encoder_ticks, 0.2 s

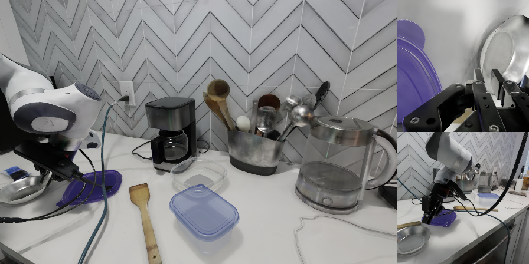R joints 12 2 5 -132 41 119 -40, 418 262 50, -28 52 -80, -42 68 59, 16. Camera 242 -422 400, 78 51 -36, 53 -84 -3
2184,2072,2108,550,2520,3404,1591,16

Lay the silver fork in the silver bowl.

2181,2038,2104,585,2426,3346,1574,17
